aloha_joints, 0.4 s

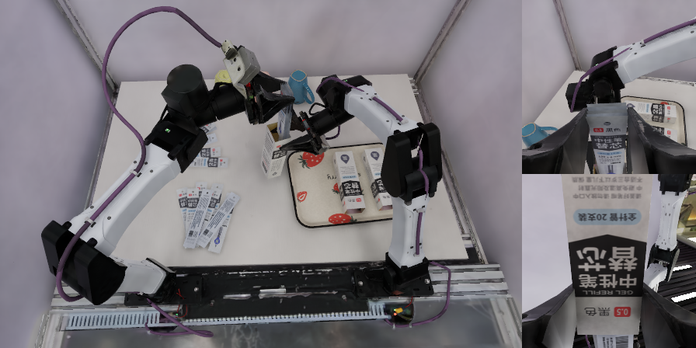R joints 17 123 104 -74 -67 86, 333 -17 228, -31 87 -38, -94 -34 -1, 54. L joints -32 81 77 11 39 2, 316 -16 425, 31 -94 9, -94 -32 -9, 34. Camera -115 39 907, 46 0 -89, -3 -100 -1
[-0.559, 1.417, 1.345, 0.194, 0.681, 0.026, 0.41, 0.303, 2.142, 1.815, -1.290, -1.175, 1.504, 0.66]

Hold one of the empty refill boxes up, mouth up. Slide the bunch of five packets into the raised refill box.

[-0.558, 1.412, 1.341, 0.218, 0.683, 0.025, 0.29, 0.303, 2.142, 1.815, -1.290, -1.175, 1.504, 0.53]
